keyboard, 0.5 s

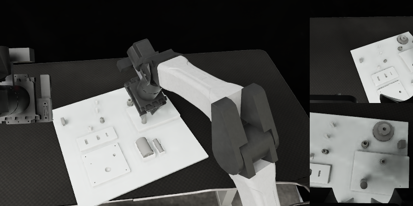R -23 627 559, -25 88 41, 85 -1 53, 32. L -283 498 438, -5 68 73, 100 0 6, 74. Camera 711, 0 72 70, 100 0 0

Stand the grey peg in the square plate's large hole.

R> d1 f10 w1 x1
